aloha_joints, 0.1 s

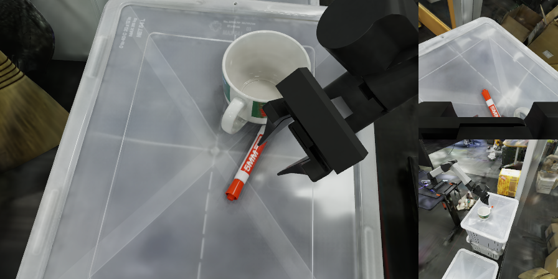R joints -3 153 106 1 -19 -38, 609 3 69, 67 30 -68, 59 -77 25, 41. Camera 679 218 529, 3 -45 -89, -100 -6 0
[-0.044, 2.673, 1.844, 0.022, -0.332, -0.671, 0.55]

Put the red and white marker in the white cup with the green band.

[-0.020, 2.796, 2.015, -0.043, -0.290, -0.628, 0.62]
